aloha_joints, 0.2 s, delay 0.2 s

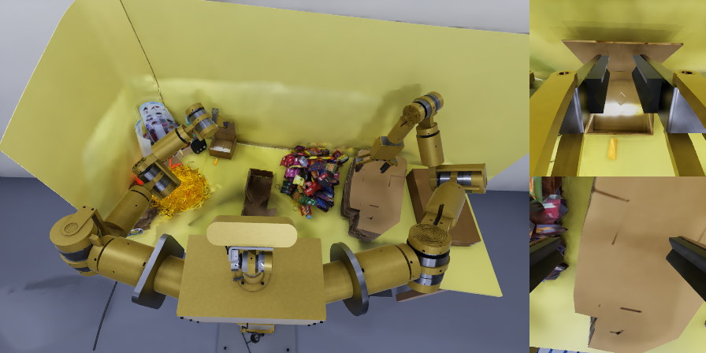R joints -34 37 75 -96 67 134 35, 442 -451 165, 4 3 -100, 1 -100 -3, 91. L joints 16 88 -39 -62 -30 93 -46, 674 188 150, 53 -8 -85, -16 -99 -1, 22. Camera -174 -20 1198, 49 0 -87, 2 -100 1
[0.273, 1.536, -0.674, -1.076, -0.515, 1.631, -0.811, 0.24, -0.588, 0.651, 1.311, -1.682, 1.163, 2.340, 0.607, 1.00]

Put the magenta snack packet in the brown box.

[0.262, 1.535, -0.684, -1.121, -0.521, 1.682, -0.821, 0.73, -0.588, 0.651, 1.311, -1.682, 1.163, 2.340, 0.607, 1.00]
